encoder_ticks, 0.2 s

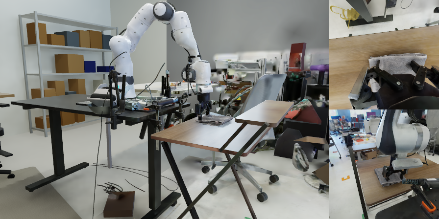R joints 21 42 -3 -126 25 170 -2, 506 150 13, 2 7 -100, 5 100 7, 89. Camera 1121 -1170 320, -56 81 -17, 82 57 0
2291,2530,2013,617,2335,3977,2023,89

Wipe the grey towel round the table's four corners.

2235,2508,2019,572,2332,3986,1969,89
